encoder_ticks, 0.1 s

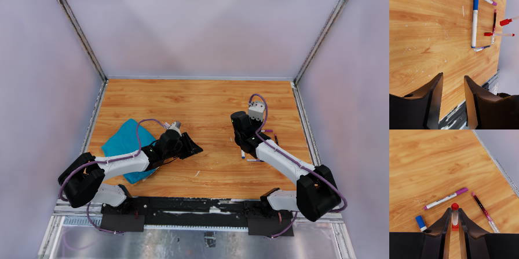R joints 31 74 44 -9 59 20, 331 -268 164, 78 -52 -34, -47 -85 22, 9. L joints -48 78 34 12 3 -65, 227 -3 105, 53 -65 -54, 1 -63 78, 30. Camera -178 -12 970, 51 3 -86, 3 -100 -1
2400,2887,2554,1940,2719,2281,9,1506,2932,2433,2187,2077,1311,30

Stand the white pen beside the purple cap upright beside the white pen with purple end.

2424,2889,2385,2323,2863,2289,0,1506,2932,2433,2187,2077,1311,30
